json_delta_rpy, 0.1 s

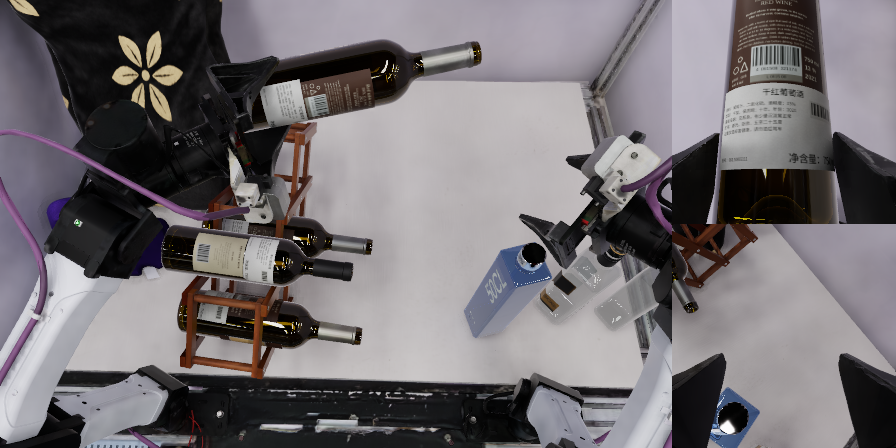R 208 -243 432, 71 66 -26, 71 -62 34, 84. L 295 80 495, 51 -86 1, -18 -12 -98, 74. Camera -120 -7 981, 45 3 -89, 2 -100 -2

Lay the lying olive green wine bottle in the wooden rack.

{"right": {"position": {"x": 2.4, "y": 11.2, "z": 6.8}, "rotation": {"roll": -1.0, "pitch": -0.7, "yaw": 2.9}}, "left": {"position": {"x": 1.5, "y": -6.2, "z": -5.4}, "rotation": {"roll": 1.9, "pitch": 1.2, "yaw": -1.3}, "grip": 0.39}}
